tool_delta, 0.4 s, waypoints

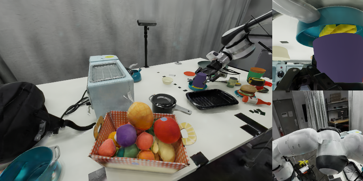R 401 344 649, -75 56 -36, 43 -1 -90, 68. Camera 403, -2 53 85, 100 3 0

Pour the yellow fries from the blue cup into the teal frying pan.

R496499499499500500460
